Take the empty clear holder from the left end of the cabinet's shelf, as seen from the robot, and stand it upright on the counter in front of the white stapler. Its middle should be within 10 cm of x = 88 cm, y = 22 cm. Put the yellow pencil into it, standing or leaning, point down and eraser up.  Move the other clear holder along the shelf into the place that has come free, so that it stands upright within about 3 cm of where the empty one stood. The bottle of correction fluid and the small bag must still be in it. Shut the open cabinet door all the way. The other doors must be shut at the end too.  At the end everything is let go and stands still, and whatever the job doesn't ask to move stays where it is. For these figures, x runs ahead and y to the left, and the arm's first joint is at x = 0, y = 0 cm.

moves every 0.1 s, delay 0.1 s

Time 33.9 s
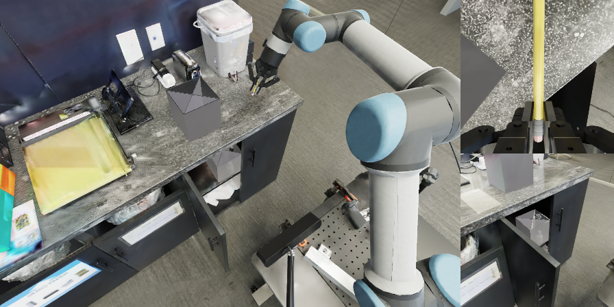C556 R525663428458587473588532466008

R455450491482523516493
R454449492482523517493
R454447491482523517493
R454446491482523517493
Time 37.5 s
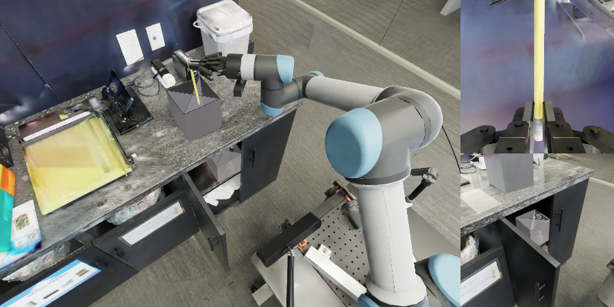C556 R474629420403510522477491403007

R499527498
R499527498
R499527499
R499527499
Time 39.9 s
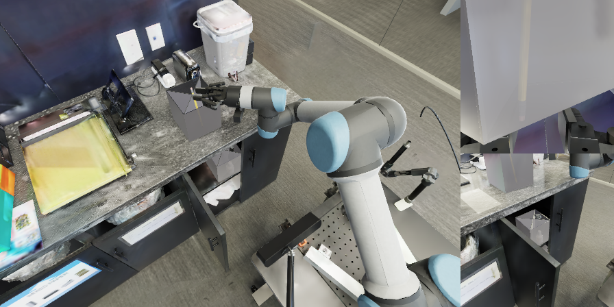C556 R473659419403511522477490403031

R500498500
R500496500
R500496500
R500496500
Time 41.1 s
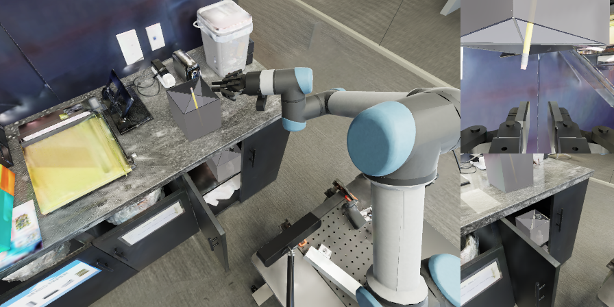C556 R492645414406527522477500403009

R530482491498500494500
R518490495499500497500
R510495498
R505498500
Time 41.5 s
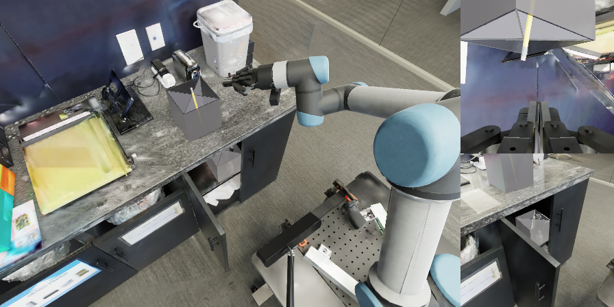C556 R500640412408533522477501403002

R503500500
hold
hold
hold
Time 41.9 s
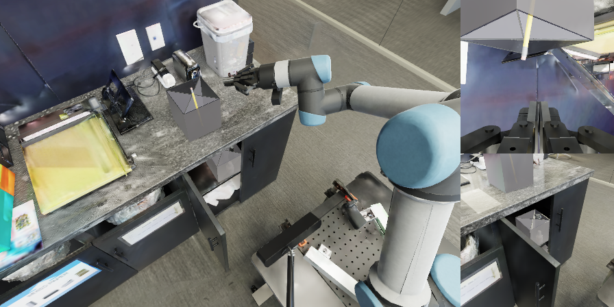C556 R501639412408533521477500403002

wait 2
R497514497499501499499
R494551488497504495499
R492601470494507489499
R494651446491511483499
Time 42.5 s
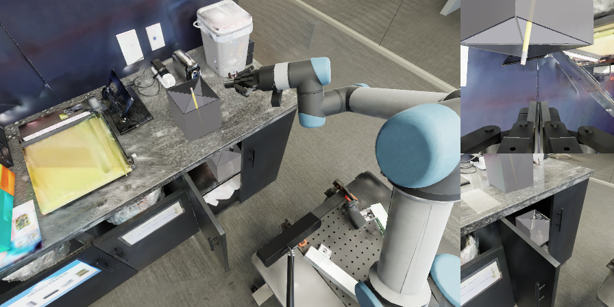C556 R501645410409535523476500403002

R496632451492509485499
R499599460494507489499
R506613443493508486499
R517632422493510481499
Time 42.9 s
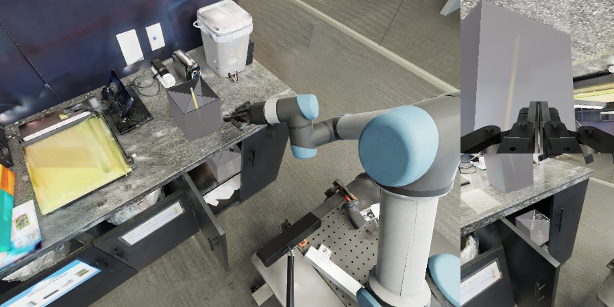C556 R500675399416547527468497405002

R516613431494509484499
R514584446495507487499
R522584437496507486499
R527582431496507485499
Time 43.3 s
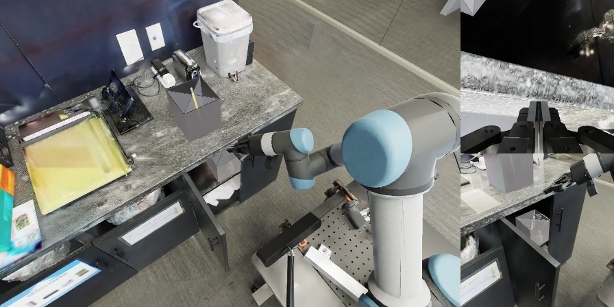C556 R504701384425558530461498408002

R528575434496506486499
R522556449497505489499
R515535467498503493499
R508519482499502496499
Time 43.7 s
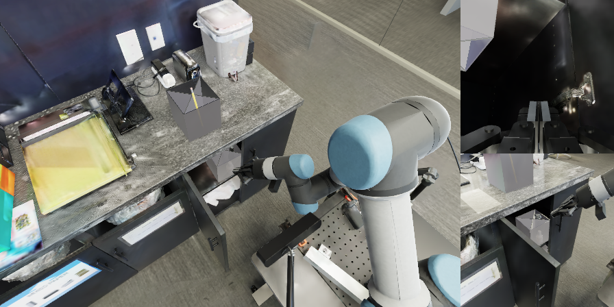C556 R509716371432566532457499410002

R504510491
R502506495
R501504497
R500503498
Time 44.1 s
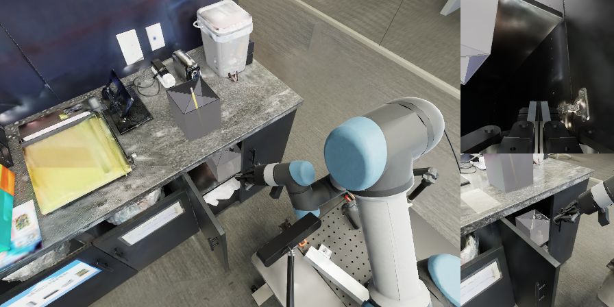C556 R511719368434568532456500410002

hold
hold
hold
hold
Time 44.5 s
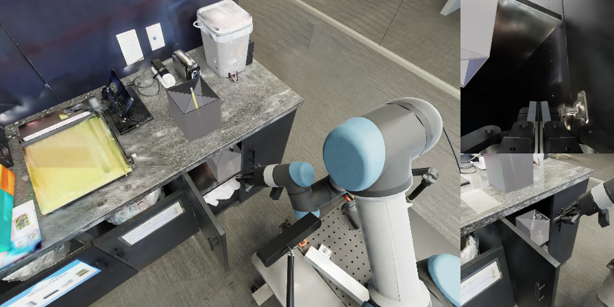C556 R511720367434568532456500410002

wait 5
R497500505
R491505518501501502499
R481512537503502503499
R471521557504503506499
R461530575506505508499
R455540588507506510499
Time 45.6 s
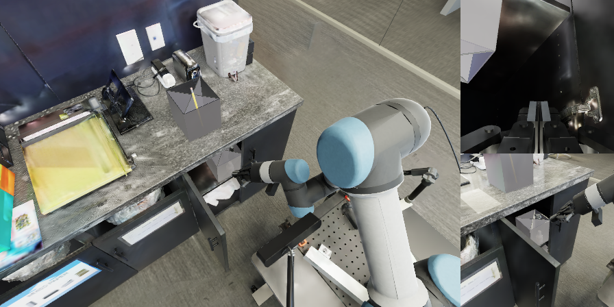C556 R506722375433566534455500411002

R452548594508506512499
R452554594508506512499
R454558588508506513499
R460558578508506513499
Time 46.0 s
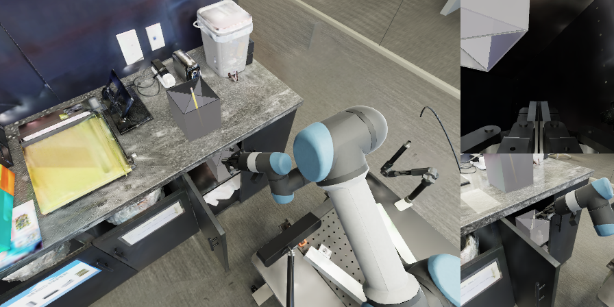C556 R495733397429557541451501413002

R466554566507505512499
R474547551506504510499
R482536536505503507499
R489524522503502505499
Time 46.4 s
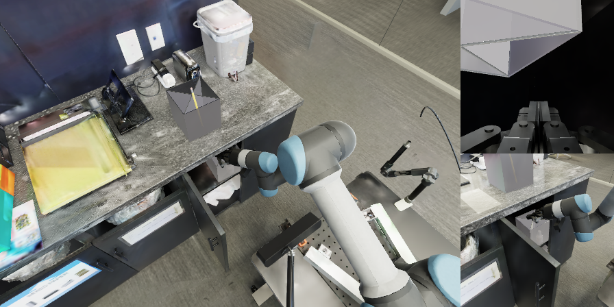C556 R485747415426547548446501416002

R494515512502501503499
R498508506
R499505503
R500503501
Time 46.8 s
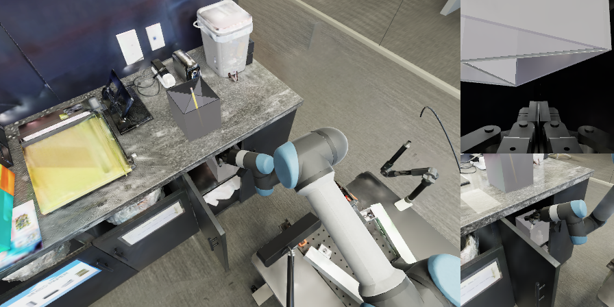C556 R484750418425544549446501416002

R501502500
hold
hold
hold
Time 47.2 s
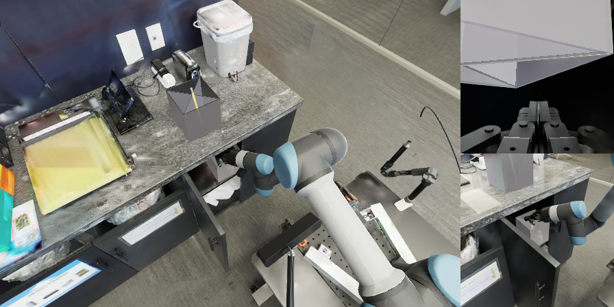C556 R484750418425544549446502416002

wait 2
R499505503499501499499
R497510506
R496515509498502498499
R494518511498503498499
R495515509499502498499
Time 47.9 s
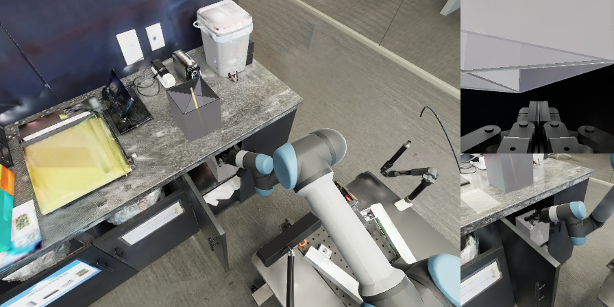C556 R484752419426545550445501417002

R495516507
R497518504
R497516502
R493512497501498500499
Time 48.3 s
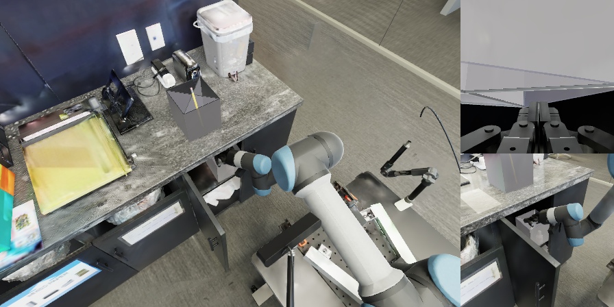C556 R483756421427546551444501417002

R488507493502495500499
R483503490503493500499
R480501488504491500499
R478500487504490500499
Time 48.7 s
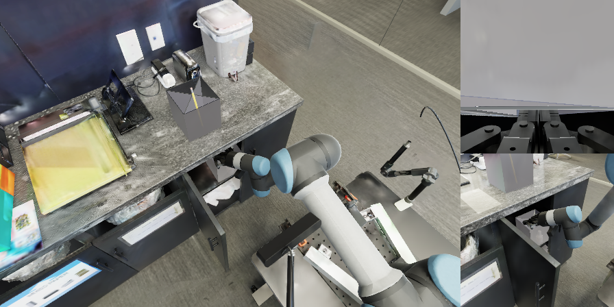C556 R481759420425545549446502416002

R477500486504490501499
R477500485504490501499
R477500485504490501499
R476500484505489501499
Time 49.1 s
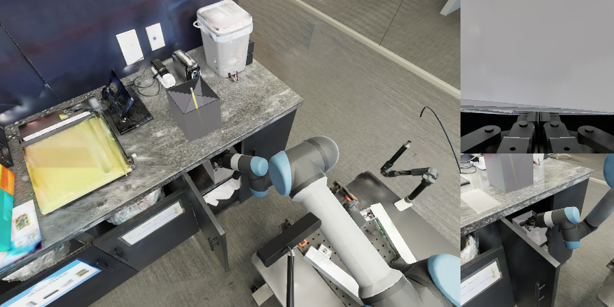C556 R475758417421543544454505412002

R476500484505489501499
R476500484505489501499
R479500486504490501499
R479500486504491501499
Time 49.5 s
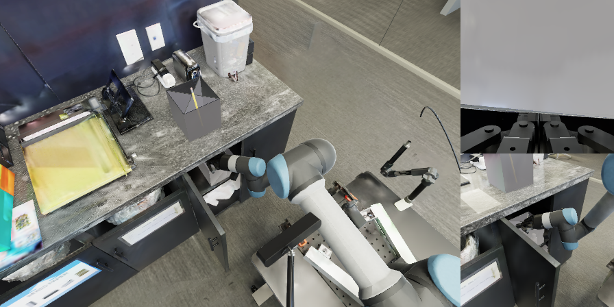C556 R470758413417540539461508408002

R479500486503491501499
R478500485503492501499
R478500485503492501499
R477500484503492501499
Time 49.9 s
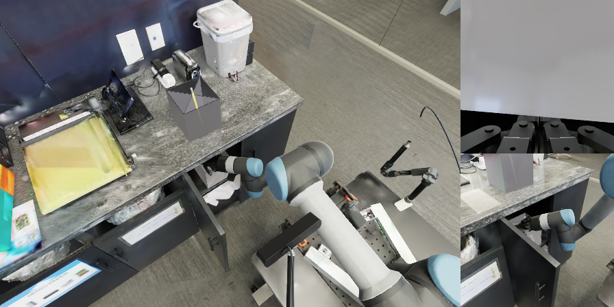C556 R466758410415539534467510406002

R477500484503491500499
R478500485503492500499
R478500485503492500499
R478500485503493500499
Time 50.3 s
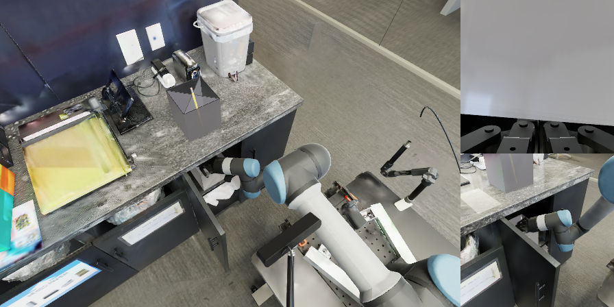C556 R462758407412538530473512405002

R478500485502493500499
R478500484502493500499
R477500484502493500499
R477500484502493500499
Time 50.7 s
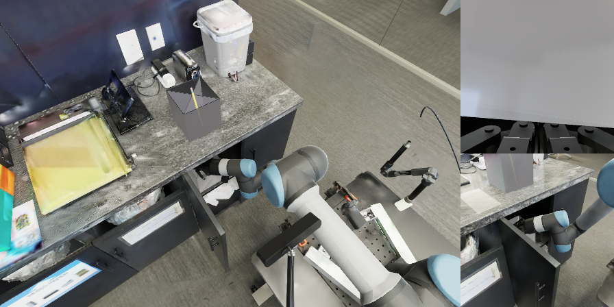C556 R457758404411537526478514403002

R477500484502493500499
R481501486502494500499
R484501489502495500499
R487501491501496500499
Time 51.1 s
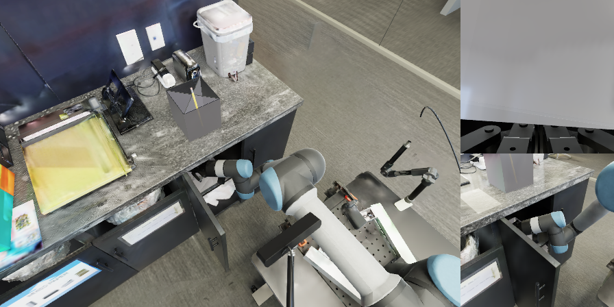C556 R452758400409536521484515403002

R497491493500496506499
R506481495499496511499
R526468502495495514499
R545457508491494515499
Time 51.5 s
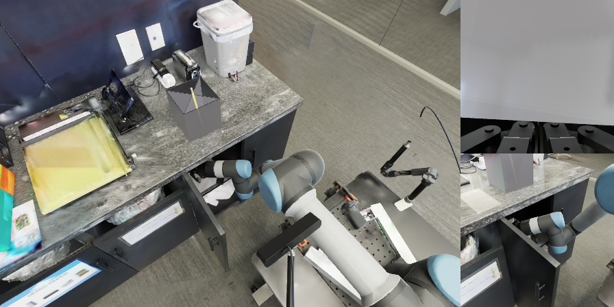C556 R451757399407533518486515402002

R560449507488496512499
R569442503487498508499
R555453501490499505499
R554451488492505498499
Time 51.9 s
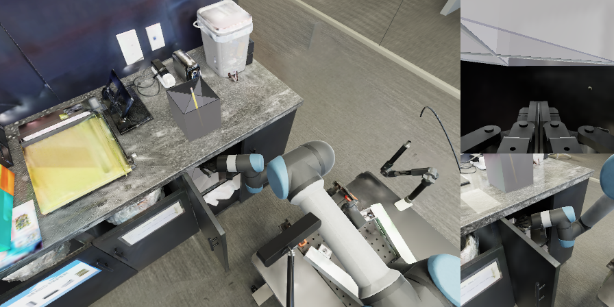C556 R464746400404525513488504401002

R554451477493509491499
R557447465494513485499
R545457470496511487499
R548455464496513485499
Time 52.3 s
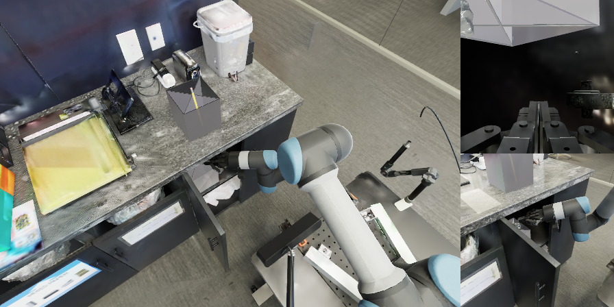C556 R477736396406530517482498402002

R548454461496515483499
R550450457495517480499
R545448456493520478499
R538448455491521477499
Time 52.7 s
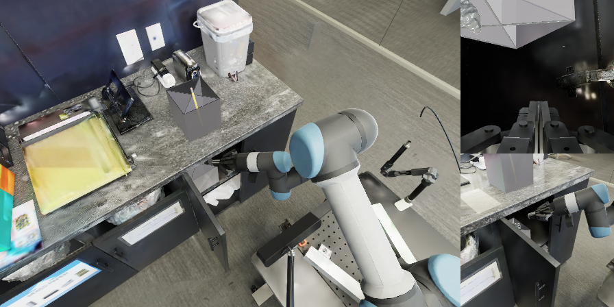C556 R488725388414544526470498405002

R524452459490522478499
R513455462489523478499
R501459466488524479499
R494461469487524480499
